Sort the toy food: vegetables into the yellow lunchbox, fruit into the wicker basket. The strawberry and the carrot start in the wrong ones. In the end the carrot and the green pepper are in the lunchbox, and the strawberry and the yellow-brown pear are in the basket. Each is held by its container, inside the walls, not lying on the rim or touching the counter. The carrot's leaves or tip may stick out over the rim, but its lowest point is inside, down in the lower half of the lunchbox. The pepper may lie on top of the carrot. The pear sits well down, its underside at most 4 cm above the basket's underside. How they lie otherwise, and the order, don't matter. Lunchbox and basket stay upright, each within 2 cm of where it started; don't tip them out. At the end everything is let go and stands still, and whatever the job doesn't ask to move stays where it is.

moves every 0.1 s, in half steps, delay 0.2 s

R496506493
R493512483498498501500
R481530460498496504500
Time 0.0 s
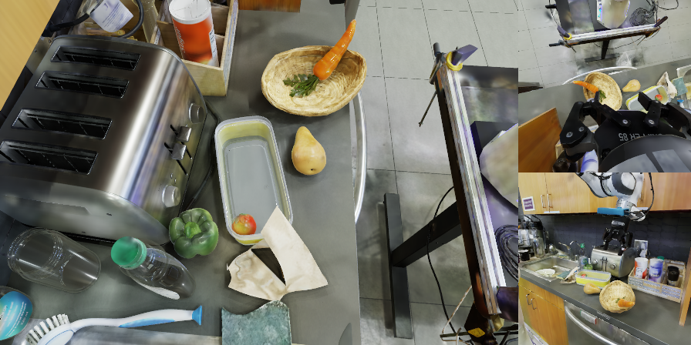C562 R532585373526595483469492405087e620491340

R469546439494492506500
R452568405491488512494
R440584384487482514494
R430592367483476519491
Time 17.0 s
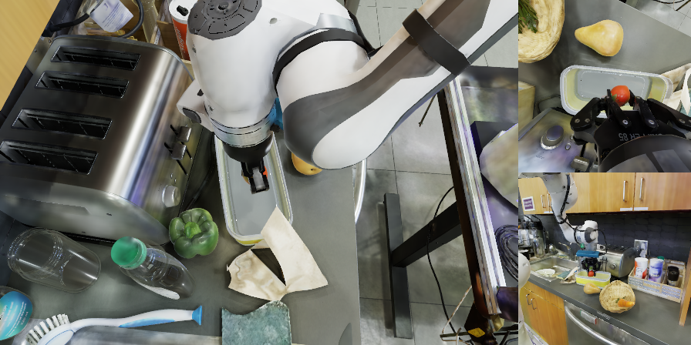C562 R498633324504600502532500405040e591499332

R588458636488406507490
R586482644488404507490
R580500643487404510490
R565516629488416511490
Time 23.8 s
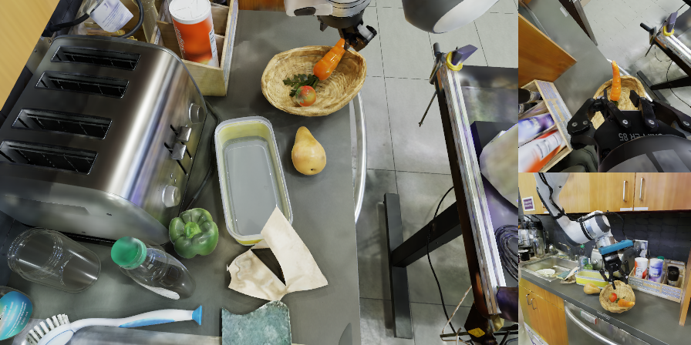C562 R537619388515588546573521435055e620491338

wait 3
R498510504
R498522504497500499500
R498552508
R498582513497500502500
R495600515
R498606513
R499596510
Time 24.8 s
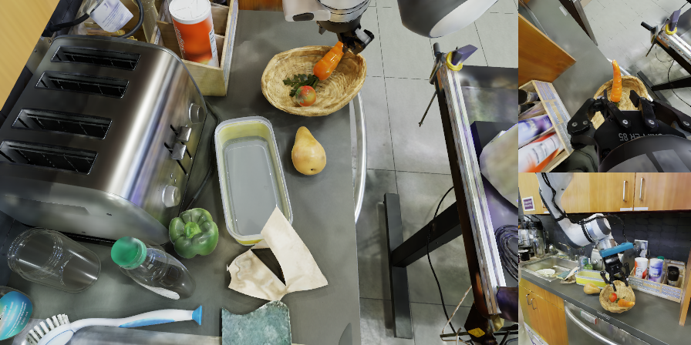C562 R537623390515587546573521435055e617491339

R498584508
R495566507
R493554508
R491536508
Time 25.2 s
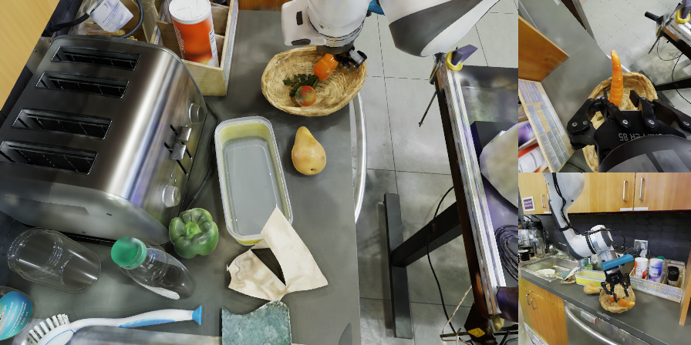C562 R538636391516588546573521435055e606493342

R492524507
R491516505
R493514504
R493512504495500503500
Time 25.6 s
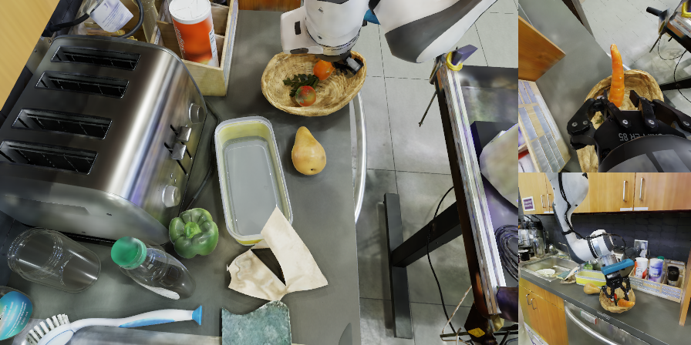C562 R537639391516587546573521435055e603495343

R495514503495500503500
R498512504
R498510501
R498504501
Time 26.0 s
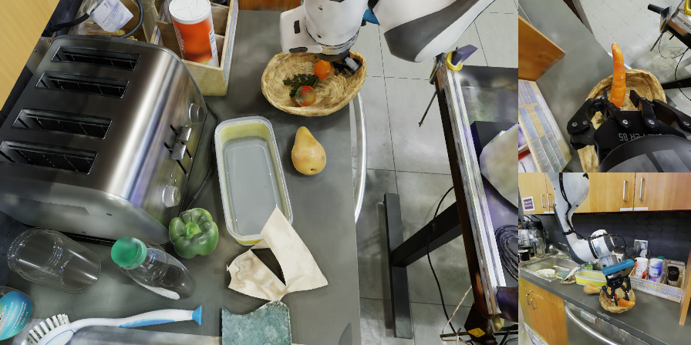C562 R537640392515588545573521435055e602495343

hold
hold
hold
hold
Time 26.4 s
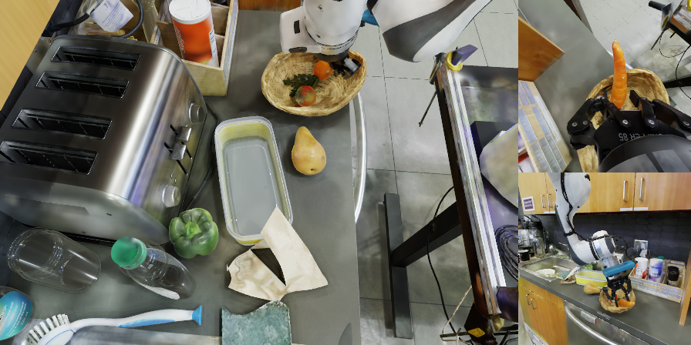C562 R536641392515589544572521434055e601495343

hold
hold
hold
hold
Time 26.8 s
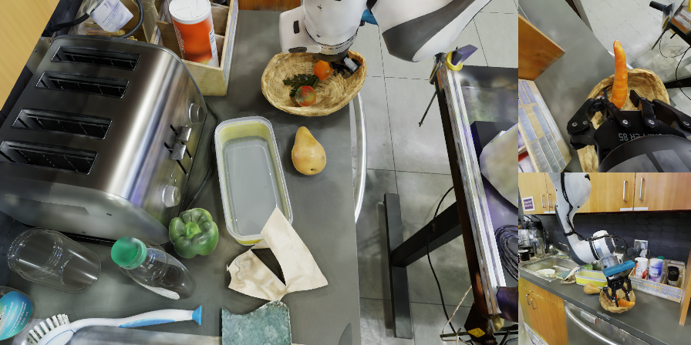C562 R536641392514589544573520435055e601495343

hold
R502498499500502500460
R501498497500502500460
R501498497500502500460
R501498497500502500460
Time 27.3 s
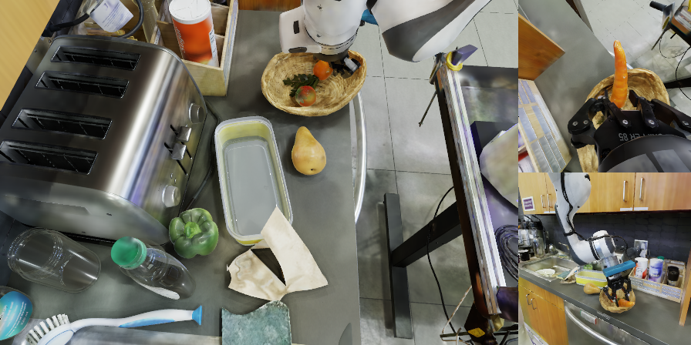C562 R536641392514589544573520435047e601495344

R503498498500502500466
R503500498500502500467
R503500498500500500467
hold
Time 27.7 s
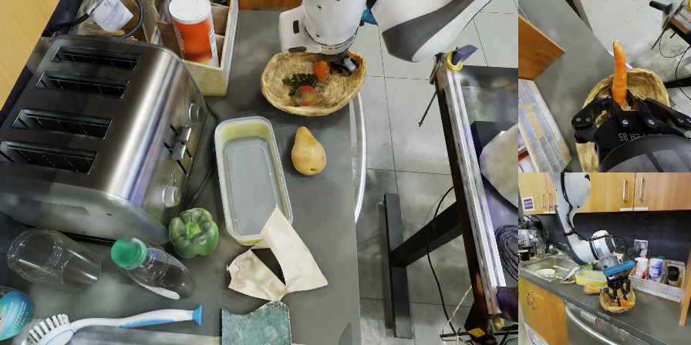C562 R536641392514589544573520435034e602495343

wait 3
R505490501
R506480503
R512456509
R517434513
R513418511495492499490
R508410507492488498490
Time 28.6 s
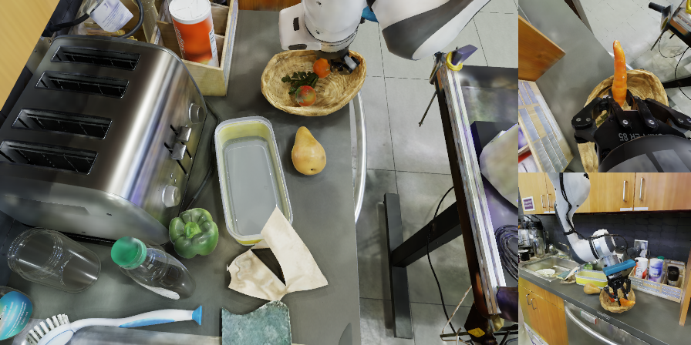C562 R536638393515589544573520434034e605494343

R501418486488482495490
R494430466486480496490
R482452429481472495490
R471466399477466492490
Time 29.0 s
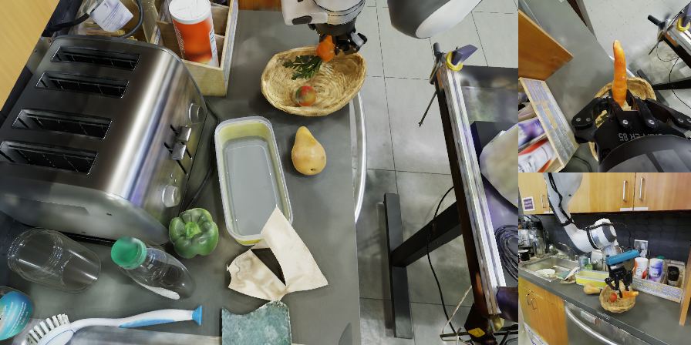C562 R536627393514590541576517437034e613492341

R454476369470452492490
R442480351464442491490
R425482347461432493490
R413480349460428495490
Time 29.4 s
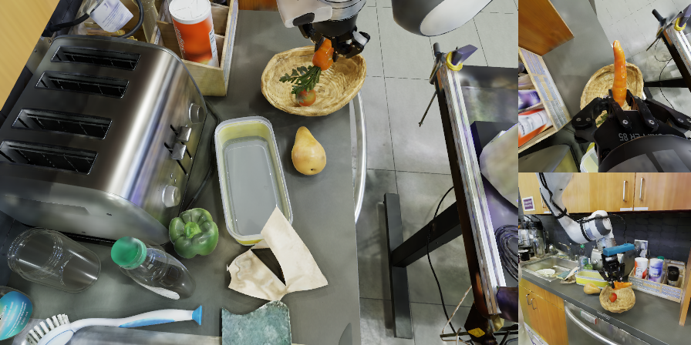C562 R531622378510595531586507450034e618491338

R400482355461426500490
R391484360462424501490
R384492371465428504490
R379500378471434505490
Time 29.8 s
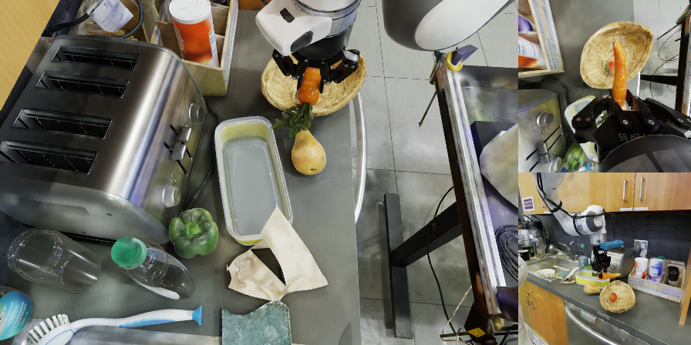C562 R520619354503599513599499483034e618491337

R382508395476446507490
R387512408481454507490
R403520429487466505490
R417528444491474505490
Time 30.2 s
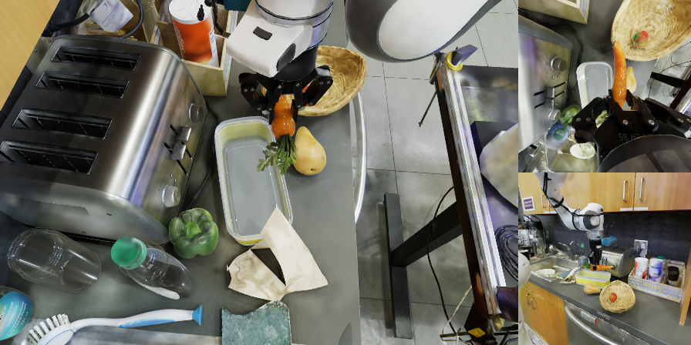C562 R507616335499600496599502515034e611492335

R438534464494484506490
R453536479496488505490
R465528492498494504490
R471520498
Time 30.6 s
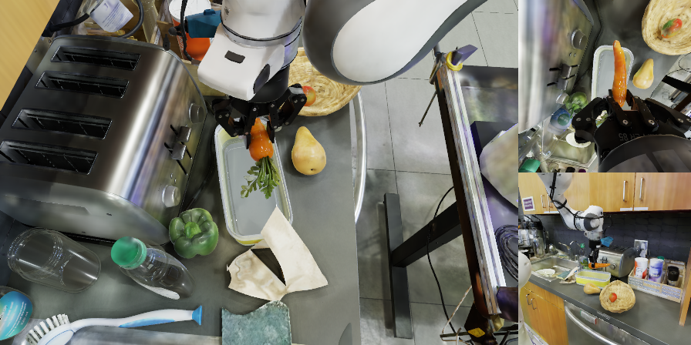C562 R498619326498599490596505528034e603494333

R475512501
R477510500
R478510501
R479510500
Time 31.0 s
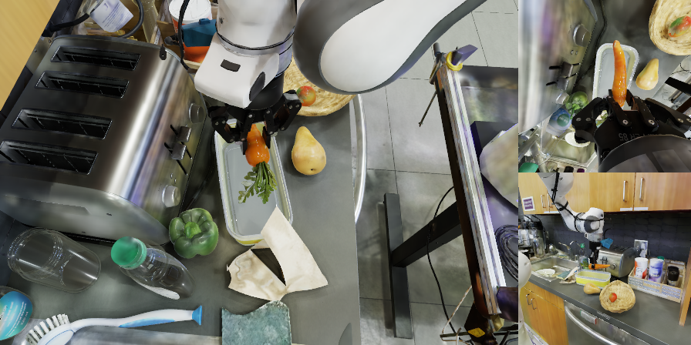C562 R497620325498599490596505529034e601495333

R482510501
R487508501
R491504501
R497502502
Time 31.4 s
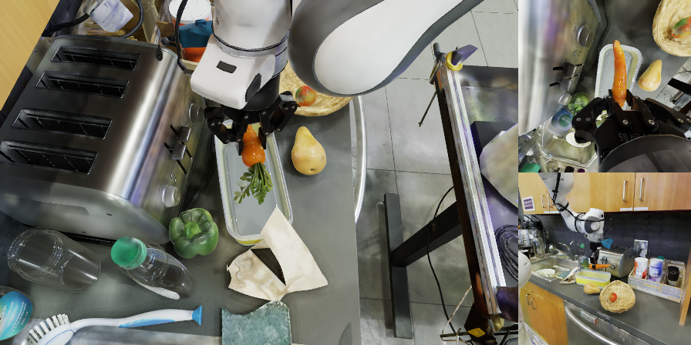C562 R495621325497599490595506529034e600495333

hold
R503498501
R503496501
R503496501
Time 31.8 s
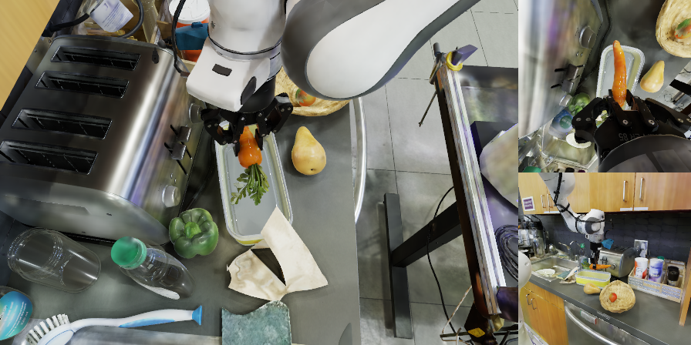C562 R494622325497599490595506529034e598496333

R503496501
R504498500
R504498500
R504498500
R504498500
R502506499501498502490
R501514497
R500540493
R501568490503498501490
R501590486
R500602484
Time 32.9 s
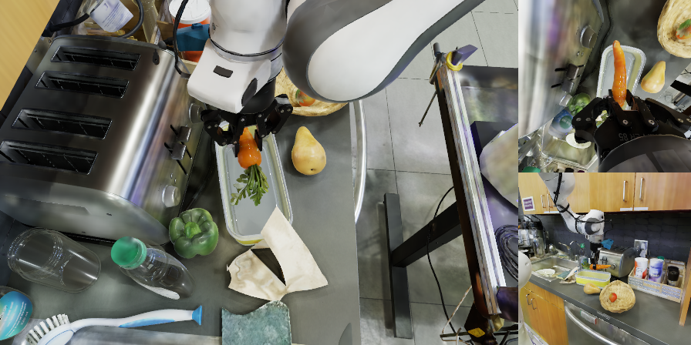C562 R494623325496599490595507530034e597496332

R498596485
R497584488
R498564489
R497548490
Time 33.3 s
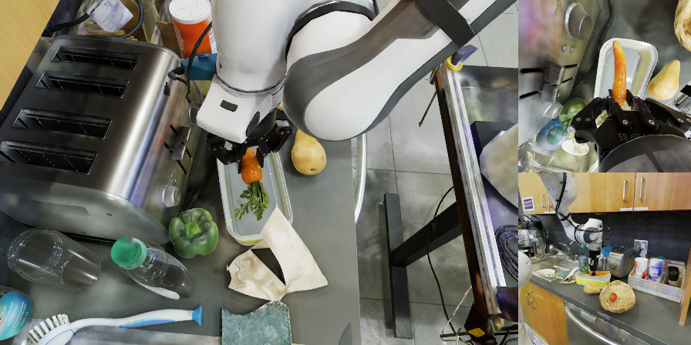C562 R494637323496600491595507530034e590499331

R498528492
R496516493
R497510495498500501516
R497508495498500501516
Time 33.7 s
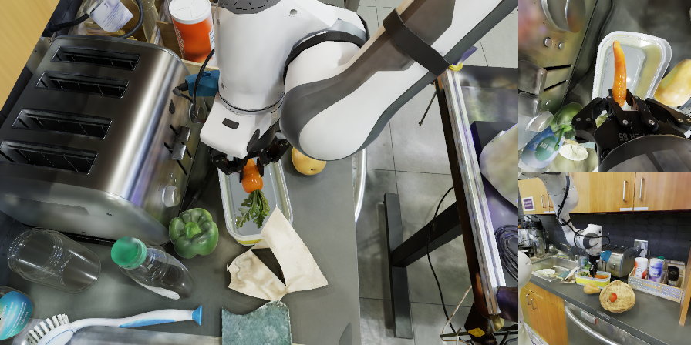C562 R494642323496600491595506530034e587501330

R497508495498500501516
R500508496500498500508
R500508496
R500508500
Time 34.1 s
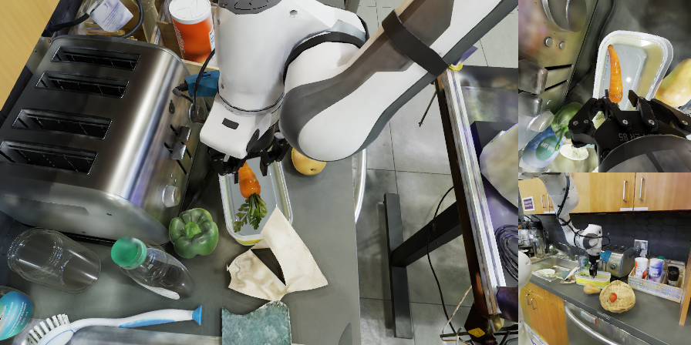C562 R494642322495599491595507530050e586501330

R499506503
R499504505
R498500504
hold
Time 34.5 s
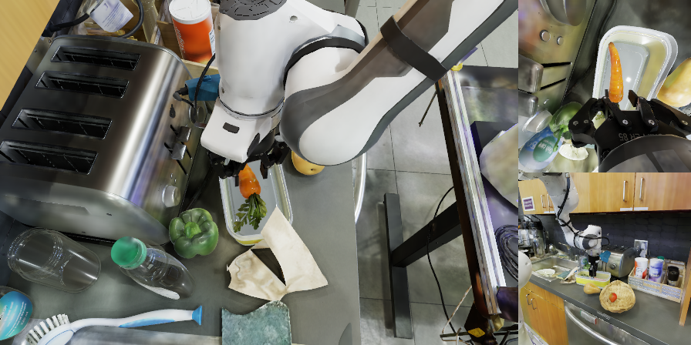C562 R494643322496599491595507531050e586502330

hold
hold
hold
hold
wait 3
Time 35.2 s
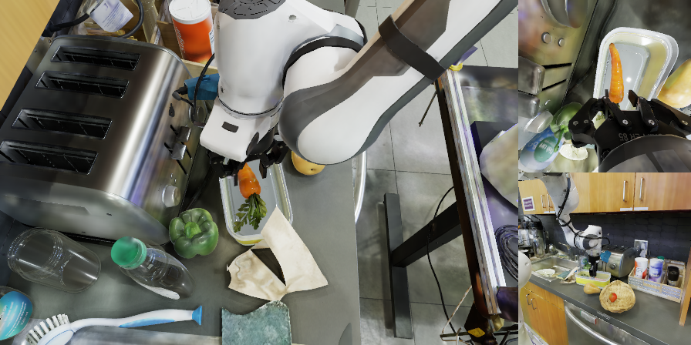C562 R494643322495599491595507531050e586502330

R505492504
R507482505
R516454512497502499500
R524428518
R548404528490500499510
R570392533483500498510
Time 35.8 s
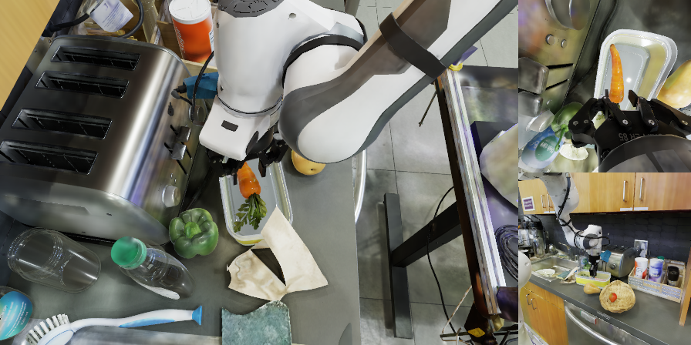C562 R493641323495599491595507531050e587501331

R607402545471500498520
R633414550462500499512
R642438554463500500519
R642452554464500502509
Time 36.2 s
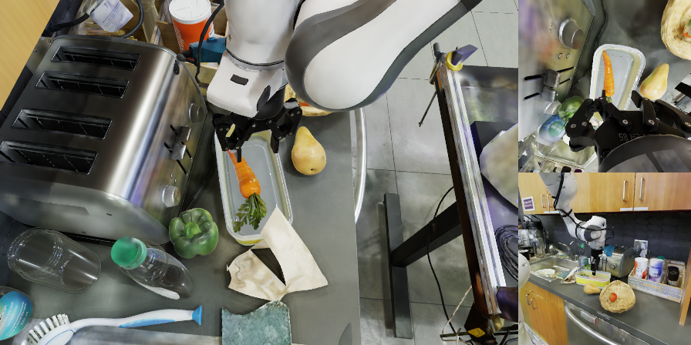C562 R499629329496599484595509530067e598496334

R621468541470500501512
R602478529476500502500
R571488510480500502500
R551496496485500502500
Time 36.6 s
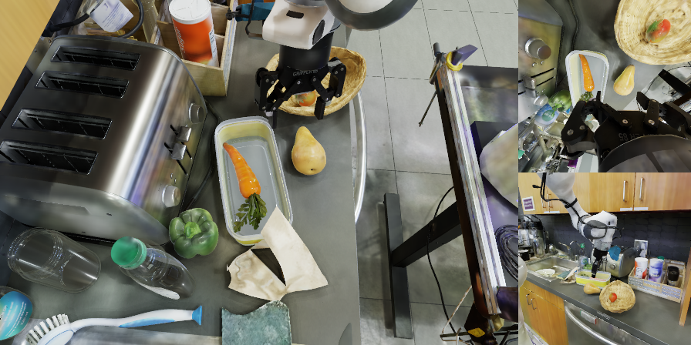C562 R518623341497595469595513529085e612492338

R531496486488500503500
R520496484490500503500
R516492484492500502500
R513490486492502502500
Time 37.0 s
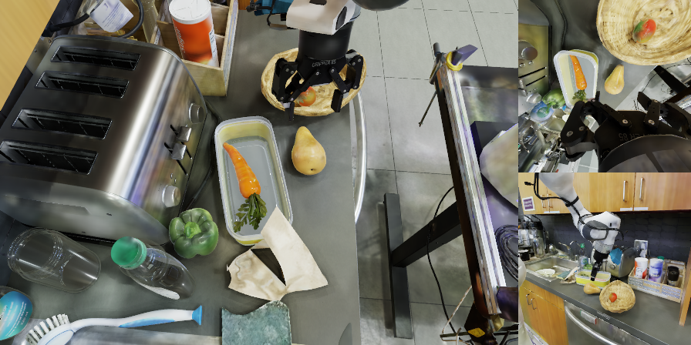C562 R522624342497594466595514529085e616491338

R513490486492502502500
R513490486492502502500
R512490489494502501500
R509490492
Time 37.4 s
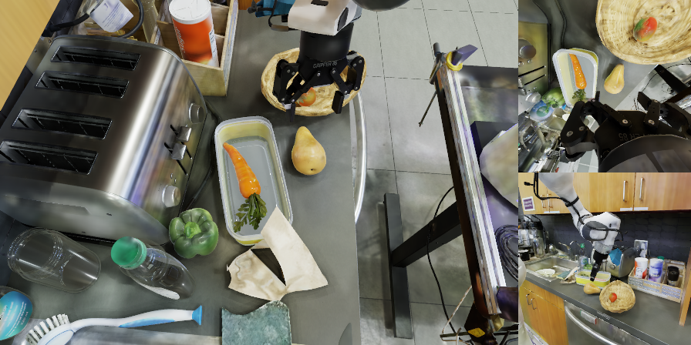C562 R523624341497594465595514529085e616491338

R506494494
R501496495
hold
R499502498
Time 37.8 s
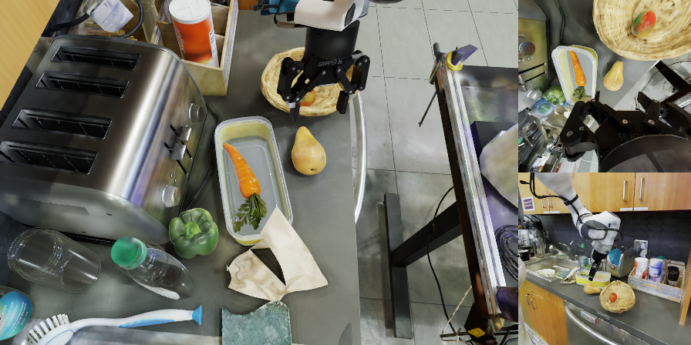C562 R524623340496593463595516528085e619491338

R497504499
R498504501
R497504502
R497504502
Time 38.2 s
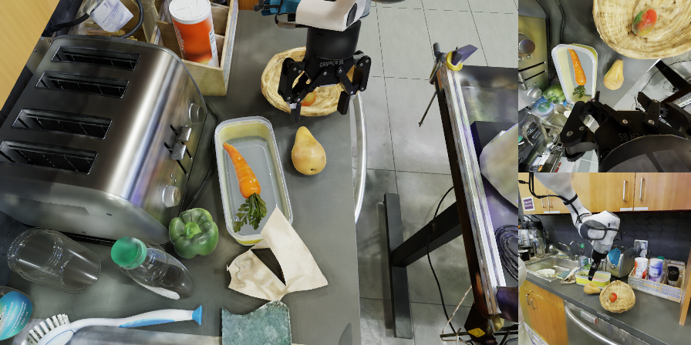C562 R524623340496593462595516528085e618491338

R497504502
R497504502
R497504502
R496514498
R495524496500504500500
R492552486499508498500
R490578478499512498500
R490592475502508499500
R491598477
R492584482
